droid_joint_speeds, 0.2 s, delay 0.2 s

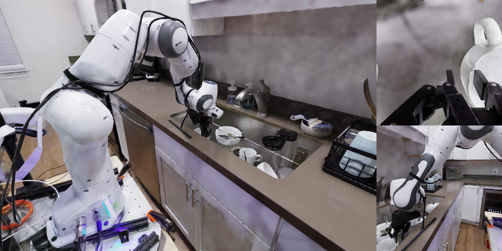R joints 11 45 6 -104 4 152 34, 614 203 -109, 1 12 -99, 36 92 12, 32. Camera -20 -506 458, 53 72 -46, 80 -60 -2

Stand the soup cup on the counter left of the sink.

[0.00, 0.03, 0.00, 0.01, 0.00, 0.01, 0.00, 0.64]
